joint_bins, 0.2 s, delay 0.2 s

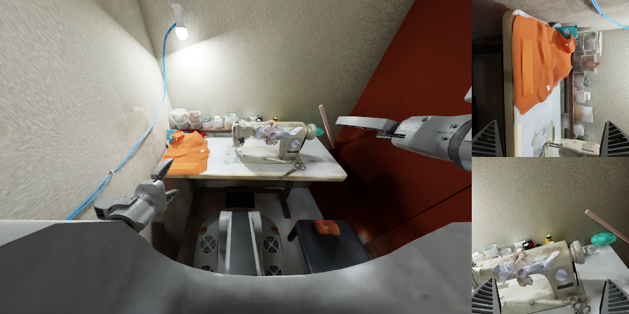R joints -128 -29 96 -167 152 -52 -55, 97 -318 381, 93 2 -36, -8 -96 -26, 119. L joints 154 -17 -13 -164 -97 20 24, 107 260 175, 93 0 -36, 36 -2 93, 119. Base. Camera -232 24 544, 78 0 -63, 0 -100 0

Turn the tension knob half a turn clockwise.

128 128 128 128 128 128 128 253 128 128 128 128 128 128 128 252 131 121 128
